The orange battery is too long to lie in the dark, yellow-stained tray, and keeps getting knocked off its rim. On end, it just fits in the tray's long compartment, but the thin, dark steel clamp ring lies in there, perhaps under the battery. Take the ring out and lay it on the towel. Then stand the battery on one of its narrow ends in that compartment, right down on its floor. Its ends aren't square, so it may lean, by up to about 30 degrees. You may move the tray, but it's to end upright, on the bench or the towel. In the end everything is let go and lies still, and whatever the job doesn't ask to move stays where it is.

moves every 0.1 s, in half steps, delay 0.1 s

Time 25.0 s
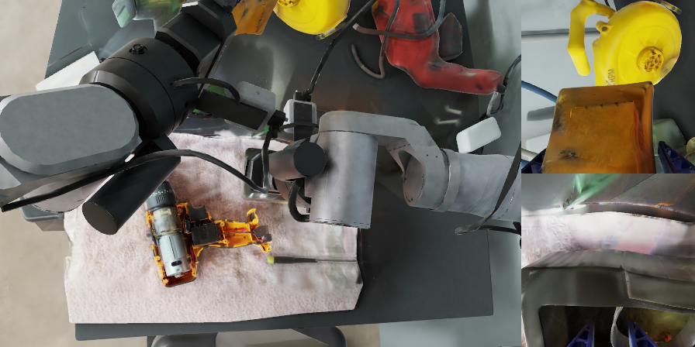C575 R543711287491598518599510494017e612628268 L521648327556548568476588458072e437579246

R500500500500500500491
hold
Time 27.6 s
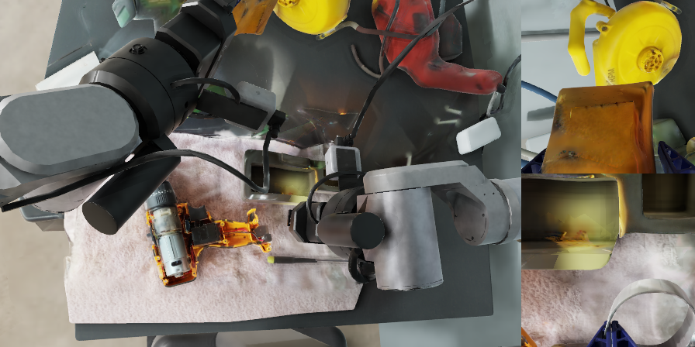C575 R558704269494599514600507496003e625626267 L522648327556548568476588458072e437579246

R500530502
R498524502
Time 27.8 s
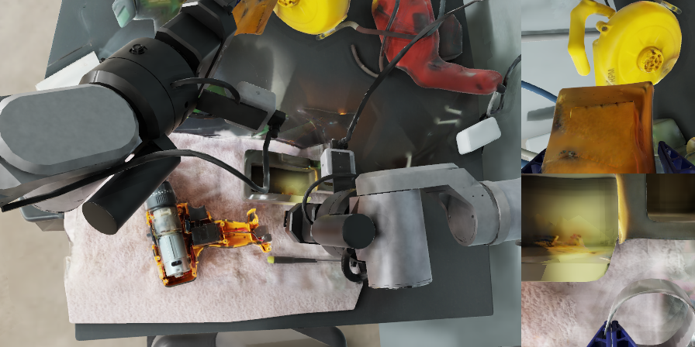C575 R558709269494599514600506496003e625626267 L522648327556548568476588458072e437579246

R500514498500500500529
R500506498500500500529
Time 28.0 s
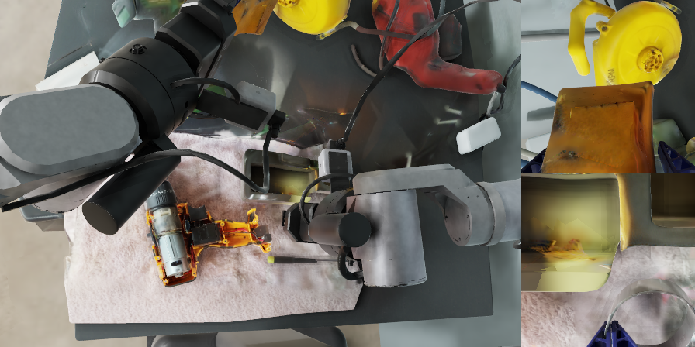C575 R557711269494599514600506496007e624627267 L522648327556548568476588458072e437579246

R500502498500500500520
hold
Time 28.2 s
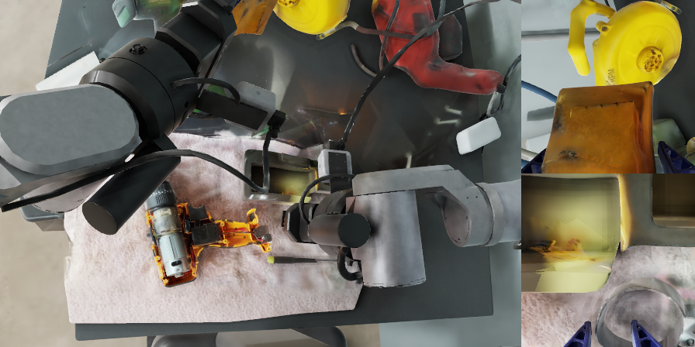C575 R557711269494599514600506496029e624627266 L522648327556548568476588458072e437579246

hold
hold
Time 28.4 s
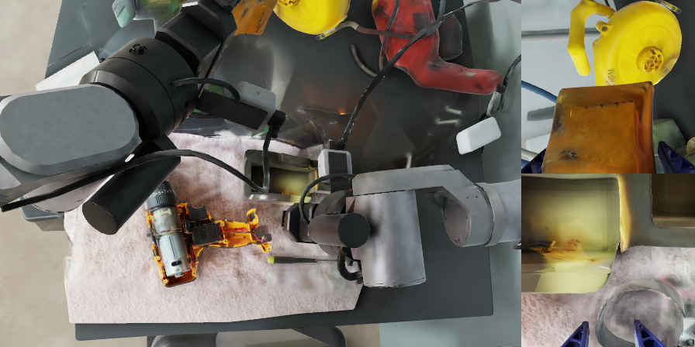C575 R558711269494599514600506496031e624627267 L522648327556548568476588458072e437579246

hold
R500472500
R500444500
R498458506
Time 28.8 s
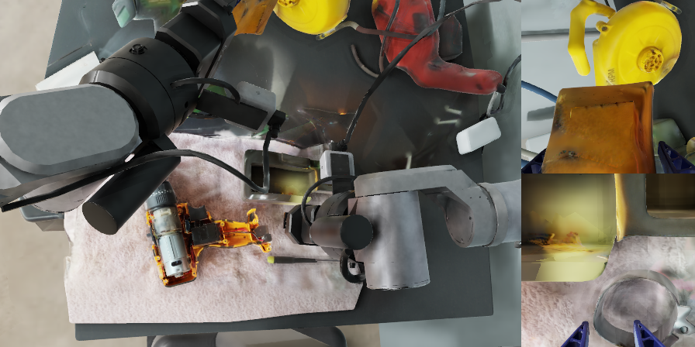C575 R558707268495599514600506495031e625626267 L522648327556548568476588458072e437579246

R498488504
hold
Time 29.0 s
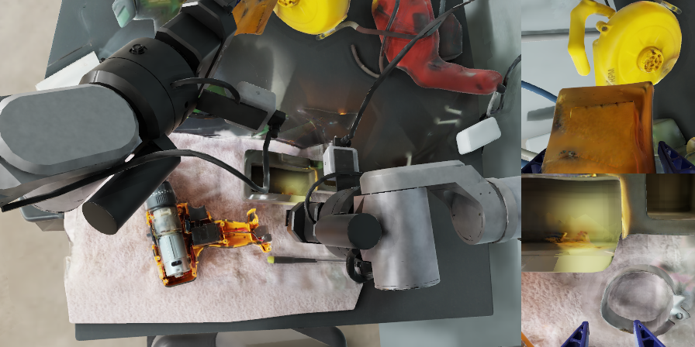C575 R557704269494599514600507496031e625625268 L522648327556548568476588458072e437579246

hold
R496496504500502502500e498502498
R481488509502506506500e501510490
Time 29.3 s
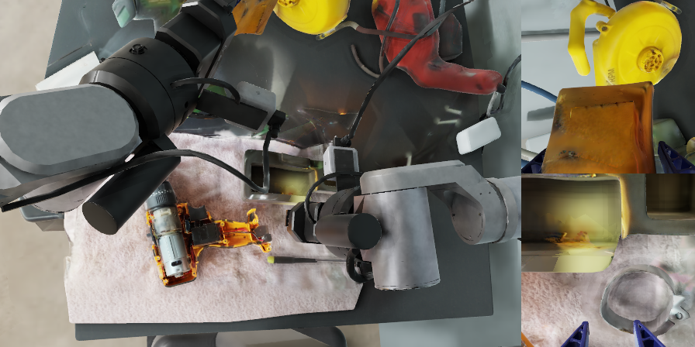C575 R557704269494599514600507496031e625625268 L522648327556548568476588458072e437579246

R465478518503512514500e503520478
R454468529503518522500e508528466
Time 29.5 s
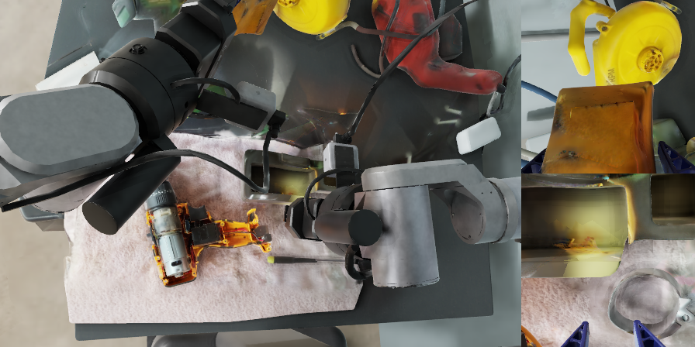C575 R556703270493599515599508494031e625626267 L522648327556548568476588458072e437579246

R459460546504526526500e511534457
R470454562508532527500e511538447
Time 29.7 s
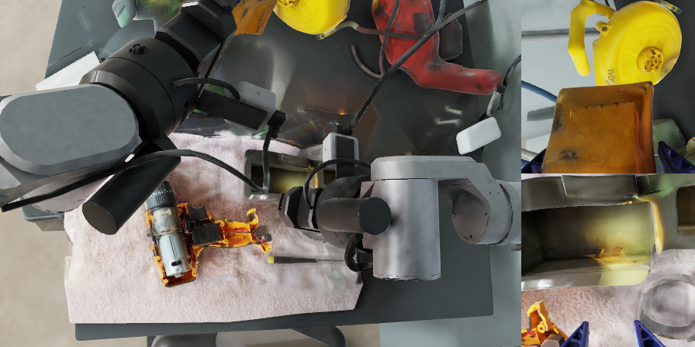C575 R550699274484597518597519485031e626630263 L522648327556548568476588458072e437579246

R492454576509538525500e510538438
R521460585509546521500e512536433
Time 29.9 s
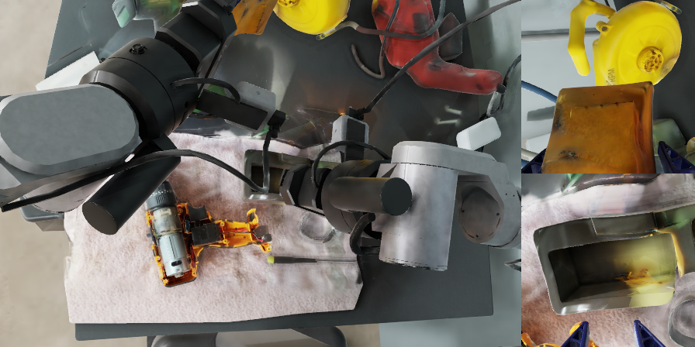C575 R548694282477595524592528474031e627634257 L522648327556548568476588458072e437579246

R557468592509550517500e512534429
R589476585507552510500e514530425
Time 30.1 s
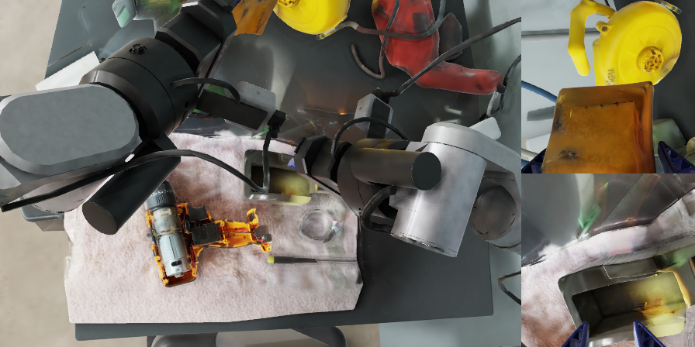C575 R551690291476592531584536460031e628637250 L522648327556548568476588458072e437579246

R616486575508552504500e512524427
R629496558506550500500e512518429
